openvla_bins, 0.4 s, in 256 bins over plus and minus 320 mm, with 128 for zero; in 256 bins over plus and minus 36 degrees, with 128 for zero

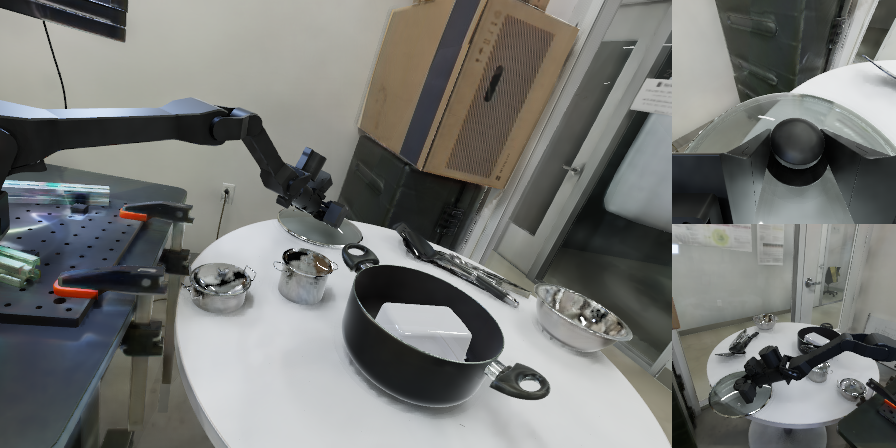R -34 -34 1005, 35 25 90, 81 41 -43, 40. Camera 391, 27 -89 -36

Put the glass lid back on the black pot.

129 123 125 128 128 128 0
